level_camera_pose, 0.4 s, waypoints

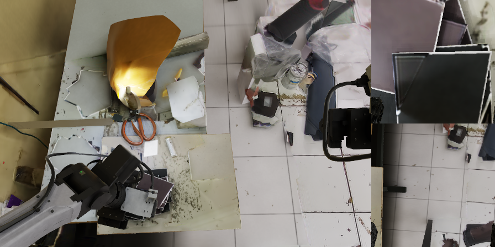R 309 494 211, -5 89 45, 100 2 5, 94. L -147 748 107, 18 98 2, -20 6 -98, 90. Camera 799, 0 92 40, 100 0 0
R577624303495589545600502505094 L463687277518598502480506402090

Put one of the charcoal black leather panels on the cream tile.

R577623303 L463690276517599501480504402090
